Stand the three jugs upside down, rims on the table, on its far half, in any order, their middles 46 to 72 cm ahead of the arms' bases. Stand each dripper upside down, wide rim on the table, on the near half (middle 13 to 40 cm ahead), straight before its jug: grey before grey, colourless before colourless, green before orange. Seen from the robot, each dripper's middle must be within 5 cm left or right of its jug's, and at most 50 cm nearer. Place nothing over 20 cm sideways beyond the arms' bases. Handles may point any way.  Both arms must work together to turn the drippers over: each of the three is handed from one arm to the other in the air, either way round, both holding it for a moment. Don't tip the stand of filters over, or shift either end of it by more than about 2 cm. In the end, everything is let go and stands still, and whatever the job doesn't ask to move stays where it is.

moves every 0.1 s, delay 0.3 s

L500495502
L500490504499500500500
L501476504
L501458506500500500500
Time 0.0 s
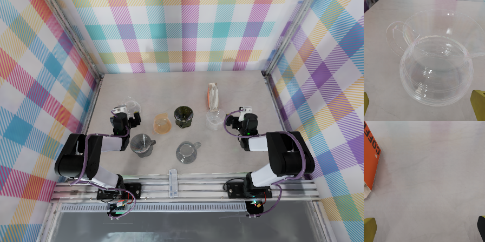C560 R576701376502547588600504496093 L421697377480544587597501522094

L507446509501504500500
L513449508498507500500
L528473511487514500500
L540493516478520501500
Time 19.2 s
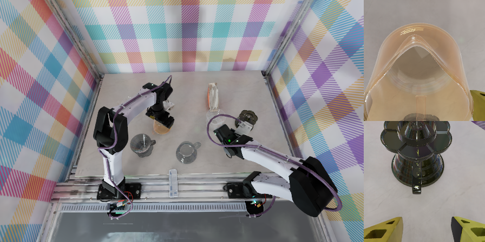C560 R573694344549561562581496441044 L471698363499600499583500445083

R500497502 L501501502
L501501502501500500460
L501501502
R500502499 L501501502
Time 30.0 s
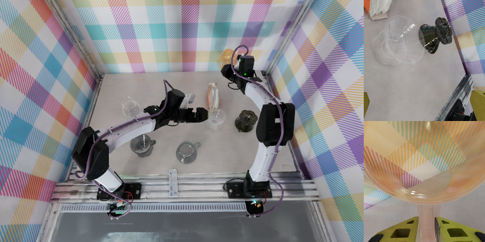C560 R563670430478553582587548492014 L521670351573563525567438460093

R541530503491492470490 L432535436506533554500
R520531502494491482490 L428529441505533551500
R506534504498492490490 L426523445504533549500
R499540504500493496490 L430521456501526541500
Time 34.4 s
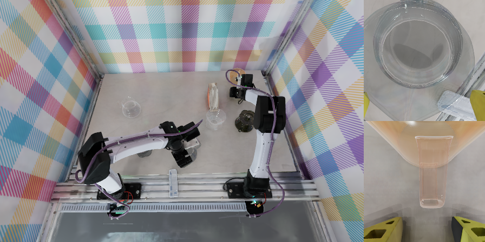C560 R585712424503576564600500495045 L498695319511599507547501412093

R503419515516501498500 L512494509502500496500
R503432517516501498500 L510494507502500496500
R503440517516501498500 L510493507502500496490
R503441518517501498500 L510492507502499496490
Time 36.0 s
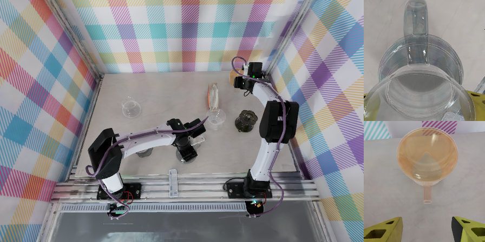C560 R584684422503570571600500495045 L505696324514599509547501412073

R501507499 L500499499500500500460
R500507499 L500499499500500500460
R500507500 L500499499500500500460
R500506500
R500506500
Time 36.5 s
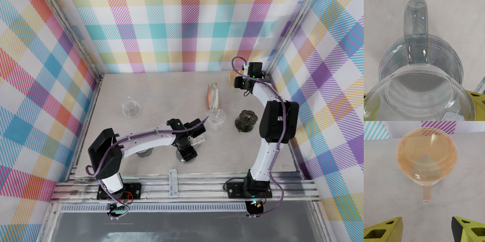C560 R585684422504570571600500495045 L505696324514599509547501412073

R500506500
R500506500
R500506500
R500504500
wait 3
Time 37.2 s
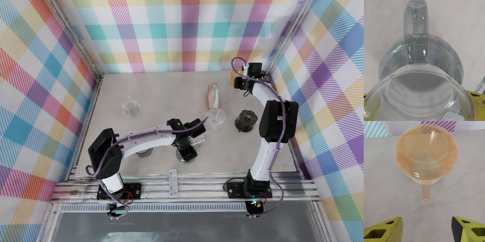C560 R585686422504571571600500494045 L505696324514599509547501412072

hold
R500492499 L499491500
R500485499 L498483499499500501490
R495477497499498502500 L500469501500501499490
R491472494498497504500 L500460501500502499490
R480480485494495509500 L504472507502504494490
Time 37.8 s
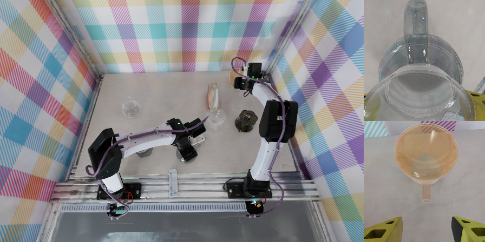C560 R585685423504570571600500494045 L506694324515598509547501412072

R470488477491493514500 L508486513505506490490
R456489465488491521528 L512493524511510484490
R444482458486490525528 L520488536517512476490
R436470452486489529515 L525473545525515471490
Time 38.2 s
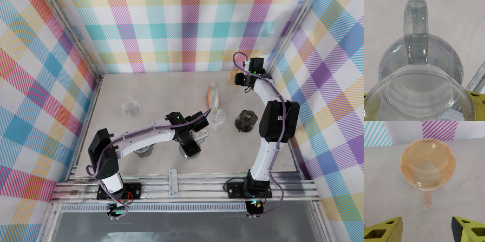C560 R583680423500572570600504495045 L508685326519598511546501411072

R433461447486489531500 L530459552532516467490
R436456442484490532500 L529448554538517466490
R439457438482491533500 L527442555542517466490
R440457434479491533500 L520442553546515468490
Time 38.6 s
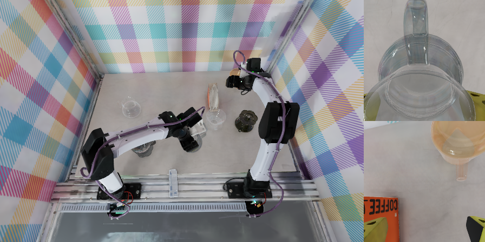C560 R569680413478579558596526500073 L510684337537590522539507408072

R441457429477491533500 L515441551550514470490
R443453426476492532500 L504442543554512472490
R446449424475493532500 L497439536557511473490
R450444422474493532500 L485434525560508475490
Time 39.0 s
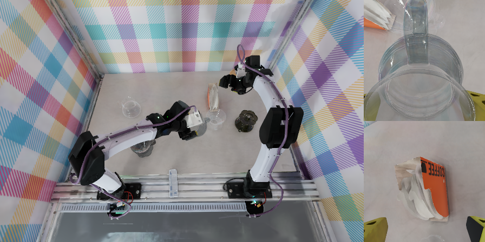C560 R554671400454578542585552499073 L513678351559568542531529410072

R453442421472494532500 L477427516563506476490
R457440420471494531500 L472423506560504478490
R459438419469495531500 L469421499557502481490
R465441424470495528500 L476424496547501483490
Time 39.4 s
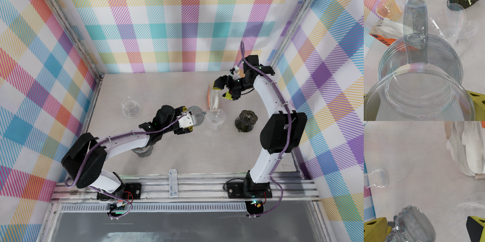C560 R541660383432570524569571488073 L507677359570541559530558424072

R470445428470496526500 L486427495538501484490
R475459445478497519500 L494436494528502486490
R477473459484498514500 L495449493521501489490
R471488472490498509500 L494460493516501491490
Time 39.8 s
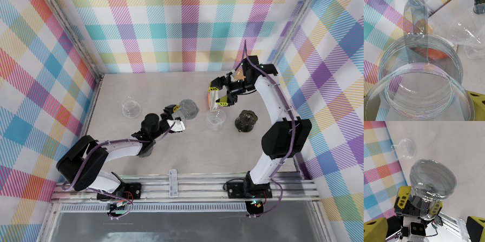C560 R532649369419558509554580474073 L500670361572517567534576445072

R465501479493499506500 L494466493514501492490
R457507483496499506500 L494468493513501492490
R455508485498500506500 L494469493512501492490
R463502486500500506500 L495470494511500492490
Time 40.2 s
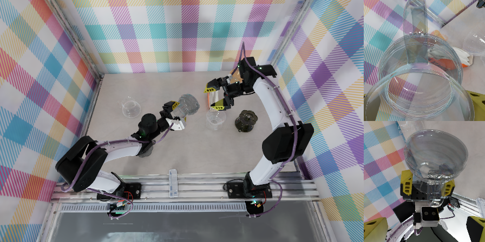C560 R525645361414551501547580463073 L500664361573507568537580452073

R472496488501501506500 L496473497510500493490
R486489491501501505500 L498479498508500494490
R495487490501500504500 L499486499506500496490
R500487490501499504500 L499491500503500497490
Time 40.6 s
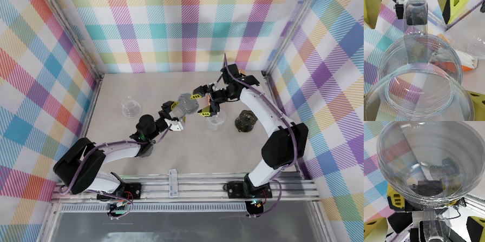C560 R511651358413549497546579460073 L499660360574501567539581456073

R501489488501499503500 L499495500
R501489487501498503460
R501489487501498503460
R502491486500498502460
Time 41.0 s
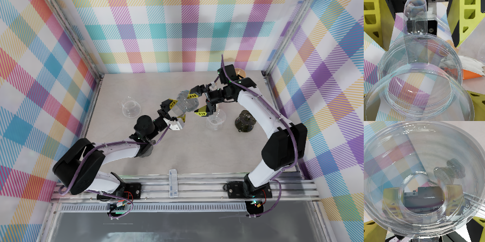C560 R509651359412547498544580460073 L499656359574494567542582461073

R501494488499498502466 L503498499
R500497489499498501475 L503499499
R500499491498498501486 L502500500
R499499492497498501486
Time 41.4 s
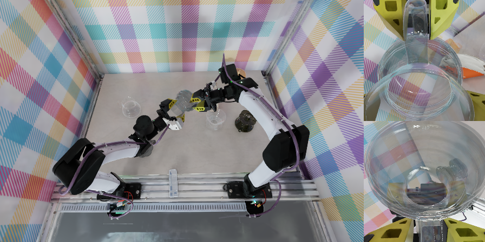C560 R509648358411546500543582462020 L498656360573494568543582461073

R499499493497498501486
R499500493497498501490
R499499494498498501490
R499499494
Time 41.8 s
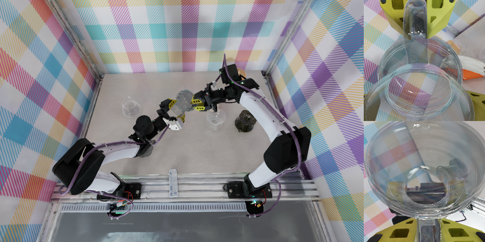C560 R509648358411546500543582462015 L498656359574493567543582461073

R499499494
R499499494
R499499495 L501501502
R499499495 L501501502
R499499495 L501501502
R499500495 L499505501499500502522
R499499495 L498510500498500502522
R499499495 L492511493497500503519
R499497504503501501490 L485513485496501503500
R499497506504501501490 L473515476497500503500
R500501510505503498490 L465521470496499503500
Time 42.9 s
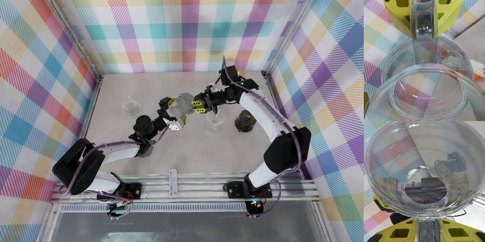C560 R509649355411546496543580459015 L498655359575493566542582461092

R500507520511504496490 L471521478496499503500
R499512528516504493490 L481518487496498503500
R494525542527503489490 L491517498496498503500
R491537556537503485490 L494516501496499503500
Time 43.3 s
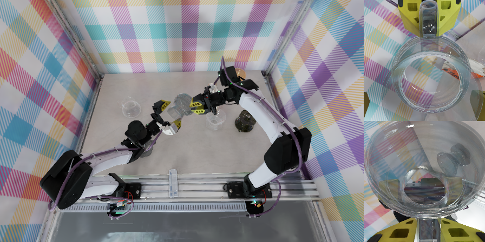C560 R508647352410542492542581459015 L491652352575490566544582463093

R484550572546502480490 L495518508495498506500
R481559581551502477490 L495520515493497508500
R477556583555500477490 L497528534487495516500
R476546583558498478490 L497539551480494522500
